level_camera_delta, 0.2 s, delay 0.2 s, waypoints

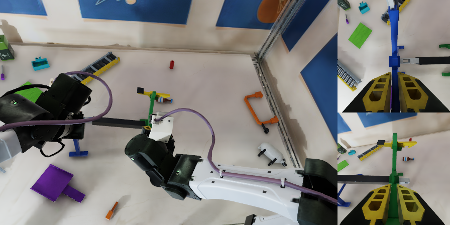R 18 580 306, -14 48 86, 98 17 7, 10. L -204 544 292, -15 85 50, 99 13 6, 10. Camera 699, 10 84 54, 99 -12 0

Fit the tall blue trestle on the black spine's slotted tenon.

R500500500499500500490 L506505501498500502490
